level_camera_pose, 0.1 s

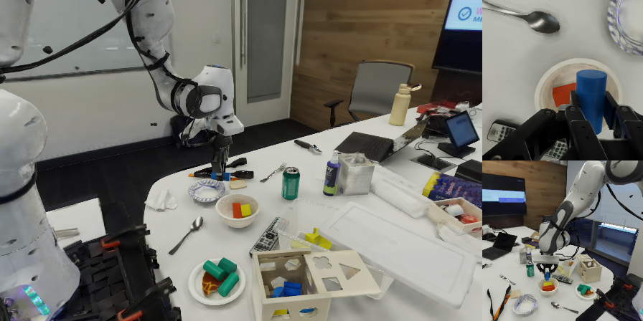R -66 474 825, -1 100 0, 18 0 98, 28. Camera 651, 0 45 89, 100 0 0
R483618456499600500518500598028

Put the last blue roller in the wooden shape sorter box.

R493614435499600500487500599000
